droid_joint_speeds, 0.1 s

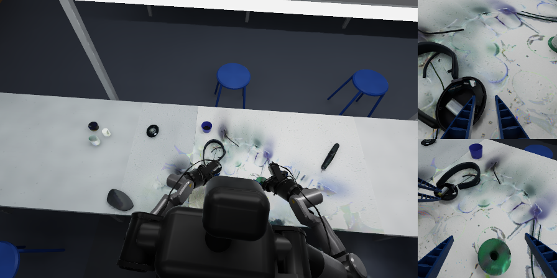R joints 6 -56 6 -121 120 -42 74, 381 -222 161, 59 45 -67, 61 -79 0, 100. L joints -10 14 -22 -93 -140 -41 -56, 418 10 55, 55 -58 -60, -73 -69 0, 27. Camera -90 28 1309, 49 3 -87, 10 -99 2

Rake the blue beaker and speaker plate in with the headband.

[-0.01, -0.01, 0.01, -0.01, 0.01, -0.02, 0.00, 0.00, 0.02, 0.00, 0.00, -0.01, -0.01, 0.00, -0.01, 0.74]
